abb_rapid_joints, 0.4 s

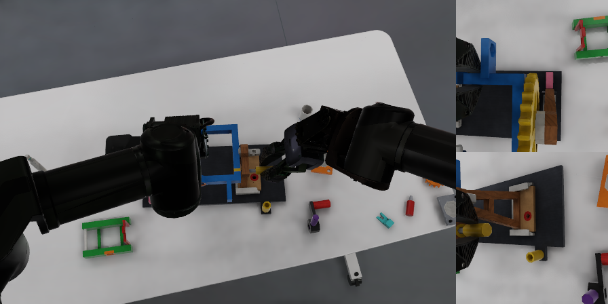R joints -105 -56 120 -104 124 -27 -38, 463 -160 153, 6 49 -87, -99 14 1, 16. L joints -97 11 -104 -89 -144 -65 54, 467 -1 153, 0 -1 -100, 99 -13 0, 14. Camera 149 -28 1099, 36 -7 -93, -18 -98 0
T_ROB_R: MoveAbsJ [-105.3,-55.6,120.4,-103.5,124.0,-26.7,-37.5], vmax, fine, tool0;
T_ROB_R: g_MoveTo 15.6;
T_ROB_L: MoveAbsJ [-97.4,11.1,-104.1,-89.2,-143.8,-65.4,53.8], vmax, fine, tool0;
T_ROB_L: g_MoveTo 14.1;

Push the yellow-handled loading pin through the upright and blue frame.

T_ROB_R: MoveAbsJ [-105.2,-55.0,120.2,-103.5,123.6,-27.1,-37.1], vmax, fine, tool0;
T_ROB_R: g_MoveTo 0.0;
T_ROB_L: g_MoveTo 0.0;
